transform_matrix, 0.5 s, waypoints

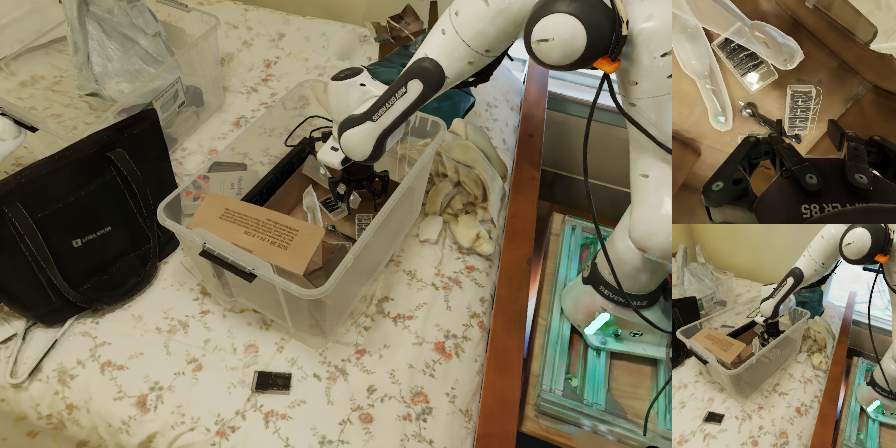R 545 -84 77, -16 10 -98, -90 -42 11, 58. Camera 282 707 994, 25 -60 -76, -93 -38 -1
matrix: 0.401 -0.902 -0.163 0.545 -0.903 -0.419 0.099 -0.084 -0.158 0.107 -0.982 0.077; gripper: 0.058

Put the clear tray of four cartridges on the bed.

matrix: 0.397 -0.904 -0.158 0.544 -0.904 -0.415 0.103 -0.085 -0.158 0.102 -0.982 0.077
